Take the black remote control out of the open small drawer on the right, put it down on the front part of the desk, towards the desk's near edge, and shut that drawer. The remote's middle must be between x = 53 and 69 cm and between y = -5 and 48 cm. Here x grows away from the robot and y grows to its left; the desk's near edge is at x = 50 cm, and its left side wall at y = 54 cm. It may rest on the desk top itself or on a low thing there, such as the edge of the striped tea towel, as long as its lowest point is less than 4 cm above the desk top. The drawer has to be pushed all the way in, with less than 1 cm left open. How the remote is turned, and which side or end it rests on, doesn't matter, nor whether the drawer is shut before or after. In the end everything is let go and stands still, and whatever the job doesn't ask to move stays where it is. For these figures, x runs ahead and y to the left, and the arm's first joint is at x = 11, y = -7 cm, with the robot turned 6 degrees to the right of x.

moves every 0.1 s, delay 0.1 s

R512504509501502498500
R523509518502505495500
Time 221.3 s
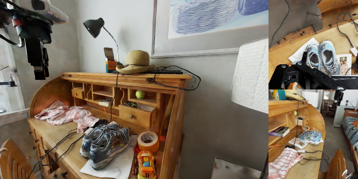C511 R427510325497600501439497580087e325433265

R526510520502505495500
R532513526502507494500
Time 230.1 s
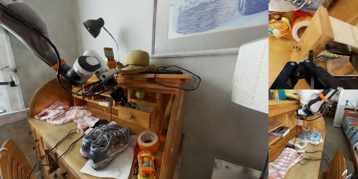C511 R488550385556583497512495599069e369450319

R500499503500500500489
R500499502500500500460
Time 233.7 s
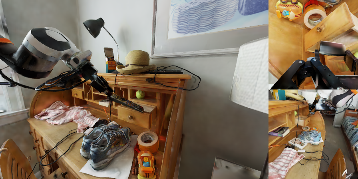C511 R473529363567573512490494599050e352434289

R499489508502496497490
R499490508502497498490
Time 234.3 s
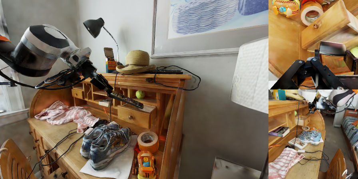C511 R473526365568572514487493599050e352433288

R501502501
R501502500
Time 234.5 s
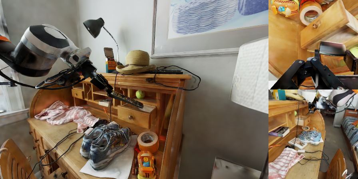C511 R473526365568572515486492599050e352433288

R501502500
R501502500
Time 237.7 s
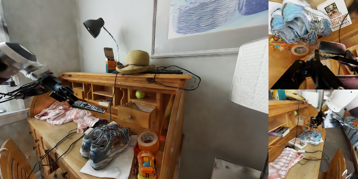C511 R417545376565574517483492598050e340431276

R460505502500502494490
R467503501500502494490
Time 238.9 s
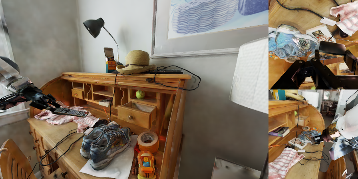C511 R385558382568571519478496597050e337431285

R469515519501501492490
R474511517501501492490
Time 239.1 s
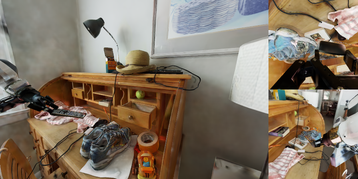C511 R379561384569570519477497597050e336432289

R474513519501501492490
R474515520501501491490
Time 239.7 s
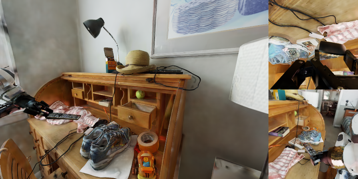C511 R366570390572566521473499596050e334435303

R470517524501499491490
R474513521502500491490
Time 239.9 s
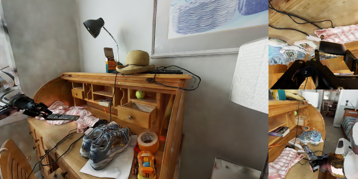C511 R361574392573565521471501596050e333437310

R473515521502500491490
R472516521502500491490
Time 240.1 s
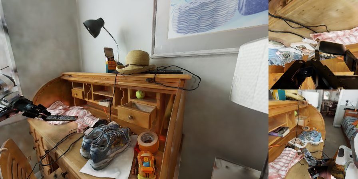C511 R357577395574563522470503595050e331439315

R468518523502499491490
R474513520502499491490
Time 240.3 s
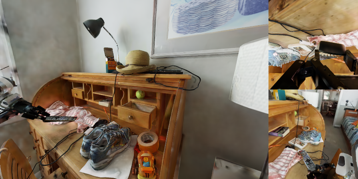C511 R352580397575562523468504595050e330442320

R474517520502500491490
R474519520502500491490
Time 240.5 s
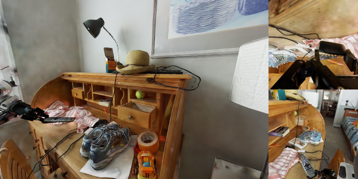C511 R348584400576560524467505594050e328445325

R474521520503500491490
R479525517503500492490
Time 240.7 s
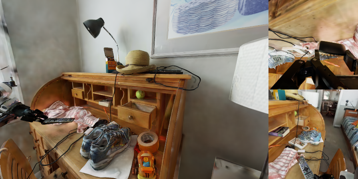C511 R344588402577559524466507594050e326449329

R485525513503501493490
R492522511504501494490
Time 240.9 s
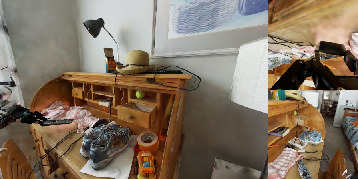C511 R341591403578558524465507593050e324452333

R496513510504501494490
R499508510505500494490
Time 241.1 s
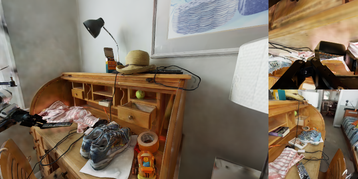C511 R339598403578558523466509594050e322457337

R500503510505500494490
R501501510506499494490
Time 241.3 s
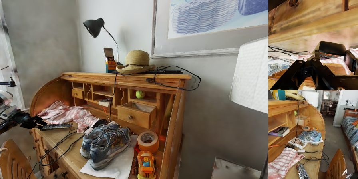C511 R339601403578558522467509594050e322459339

R502499510506499494490e486509504
R502498510506499494490e486508503
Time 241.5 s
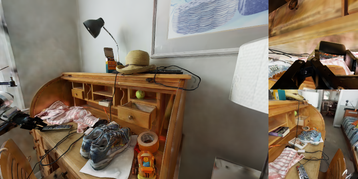C511 R338603403578558522467509594050e321460341

R502498510506498494490
R500500509506498495490
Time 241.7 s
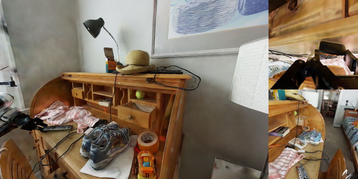C511 R339604404579558522467510594050e320462341

R501499509505499495490
R501497510505499496490
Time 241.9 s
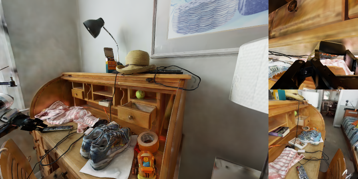C511 R339605404579557522467510594050e320462342

R501497509505499496490
R501497509505499496520
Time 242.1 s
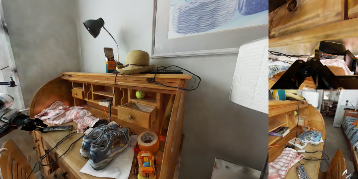C511 R339605404579557522467510594050e319462342

R501497508505499496520
R501497508505499496520
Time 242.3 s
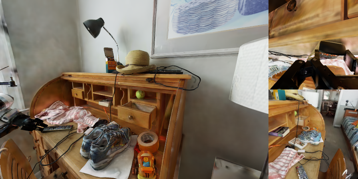C511 R339605404579557522467509594050e319462342

R501496507504499496513
R501495504503499497500
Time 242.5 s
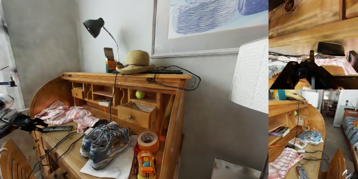C511 R339605405580555523467508594068e319463342

R501495503502499498500
R501495501
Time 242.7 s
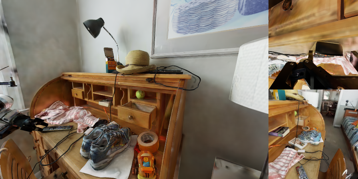C511 R339605406581554525467507594070e318464343

R501496500
R501497499
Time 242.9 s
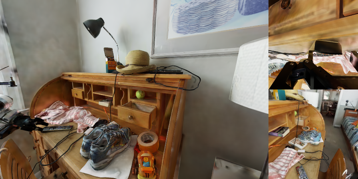C511 R339605406581553525466506594070e318464343

R501498499
R500498499
R500498499
R500498499
R500498499
R500498499
R500498498
R500499498
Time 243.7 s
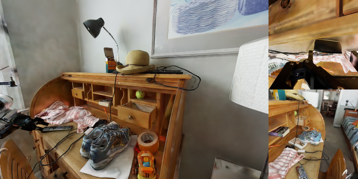C511 R339604406581553526466506594070e318464343

R500500498
R501500497
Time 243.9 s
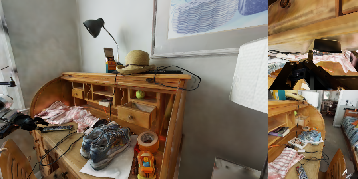C511 R339604406581553526466506594070e318464342

R501500497
R500500498
hold
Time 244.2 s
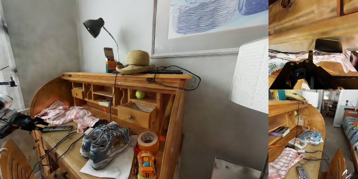C511 R339604406581553526466506594070e318464342

hold
hold
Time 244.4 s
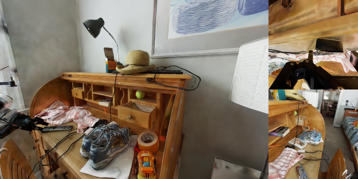C511 R339604406581553526466506594070e318463342

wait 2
R501486499500499502500
R502471499501499504500
R514458493501500506500
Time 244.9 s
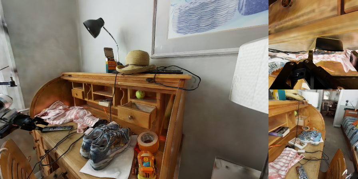C511 R339602406581552526466506594070e318462341

R526450487500501508500
R537456481499502509490
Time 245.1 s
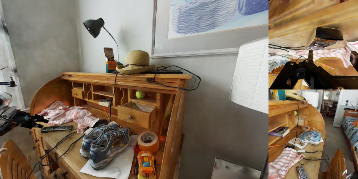C511 R341597406580553527466504594070e320458338

R543465477499503508490
R544473476499504507493
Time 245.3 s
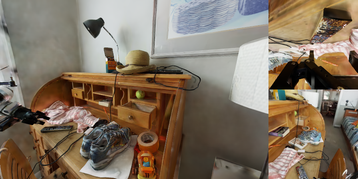C511 R346590404579556526467503595063e324452332

R532483481499502505500
R530485483499502505494
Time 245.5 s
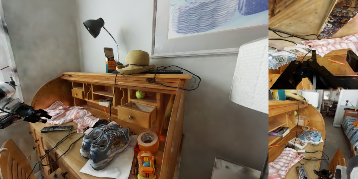C511 R353586401578558523470502595060e327447327

R531485485499502505494
R536483484499503505500
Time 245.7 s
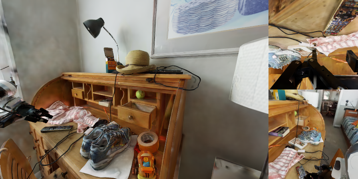C511 R357584398577560522472502596056e329444324

R529486489499502505500
R531484488499502505495
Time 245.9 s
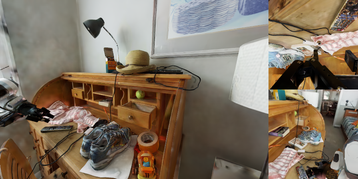C511 R361583396577561520473502596054e331443321

R532483488499502505495
R537481486499502505500
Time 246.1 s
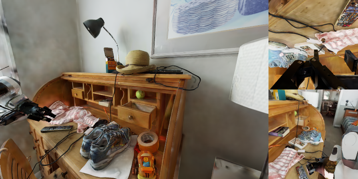C511 R367580393576562518475501597051e333440317

R530484489500501504500
R532483488500502505494
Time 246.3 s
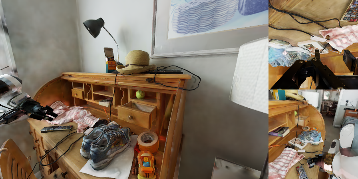C511 R372578391575564517477502597049e335439314

R533483487500502505494
R537481486500503505500
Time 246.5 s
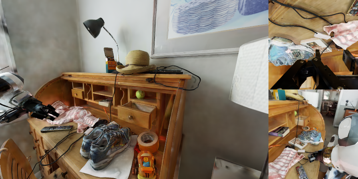C511 R376575389574565515479501598045e336437310

R530484490500502504500
R532484490500502504494
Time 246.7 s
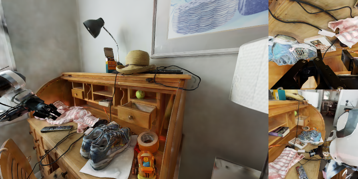C511 R380574387574566514480501598043e337436307

R534484489500501504494
R540483487500502505500
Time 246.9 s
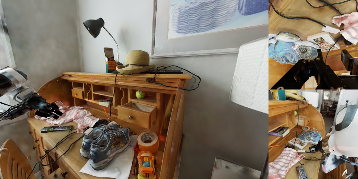C511 R385571385573567513482501598041e338435304

R533486490500501504500
R534485490500501504495
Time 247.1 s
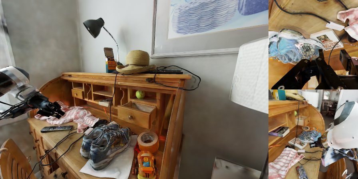C511 R390570383572568512484501599036e340434301

R536486490500501503495
R541485489500502503500
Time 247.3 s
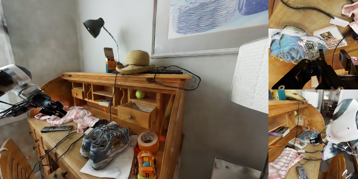C511 R396567381571570510485501599033e341433298

R534488492500501503500
R536489492500501503494
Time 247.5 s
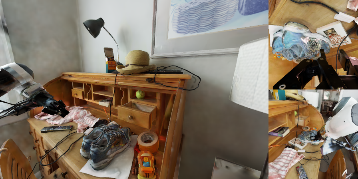C511 R402565378570571509487501599031e342433295

R539489492500501503494
R545488491
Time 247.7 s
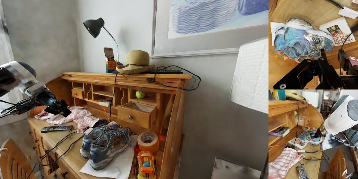C511 R405564377570571508488501599030e342433294

R538489495
R541489496500500502495
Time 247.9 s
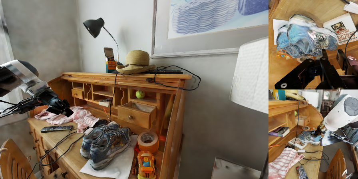C511 R411563374569572507489501599025e343432292

R544490497500500502495
R550490497500501502500
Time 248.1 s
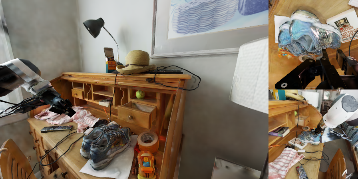C511 R416562372568573507490501599022e344432291

R542492499
R545494499500500500495
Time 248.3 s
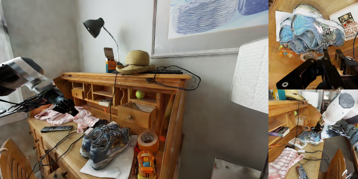C511 R420561371567574506490501600020e345432291

R547497499500500500495
R553499498
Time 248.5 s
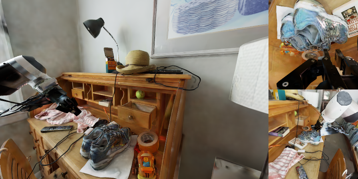C511 R426559369567574506491500600017e346432290

R546501500
R549502501
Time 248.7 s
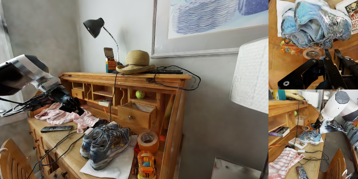C511 R432558368567574506492500600015e347433290

R551503501
R557504501
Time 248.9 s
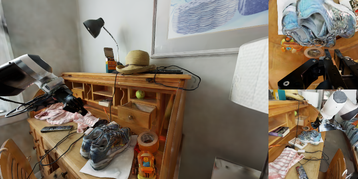C511 R436558367567574506492500600015e348433291

R548504502
R551505501499499500491
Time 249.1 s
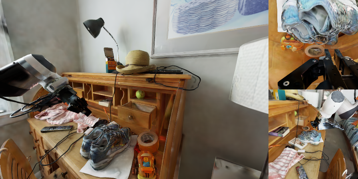C511 R441558366567574506492499600015e350434293

R552505501499498500491
R558504500499498500494
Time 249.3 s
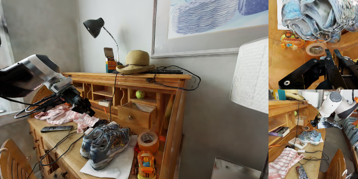C511 R447558364566575506492499600012e352434295

R550504501
R551505501
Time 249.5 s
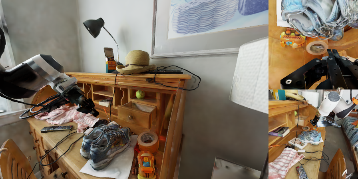C511 R453558364566575506492499600006e354435297

R553506502
R558507502
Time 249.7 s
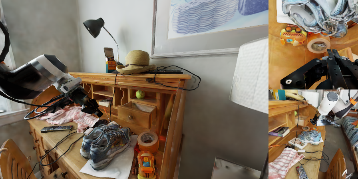C511 R460558362566575506491500600006e357437299

R563509505499499499494
R564512509500499498494
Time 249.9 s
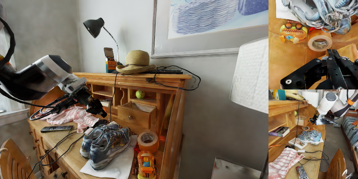C511 R466558361566575506491500600005e360438302

R559513513500499498495
R556515522500498497500
